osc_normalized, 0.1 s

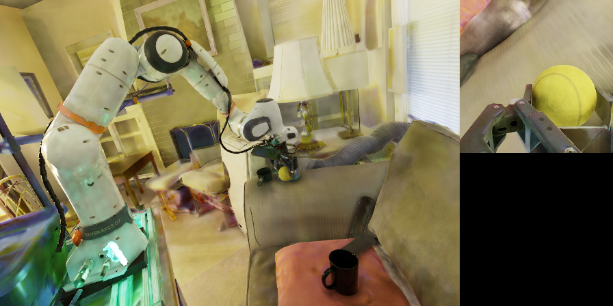R 655 138 330, 13 6 -99, -31 95 2, 65. Camera 190 -641 801, 28 90 -33, 90 -37 -24

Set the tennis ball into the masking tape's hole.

[0.044, 0.065, 0.018, 0.000, 0.007, -0.040, 0.44]
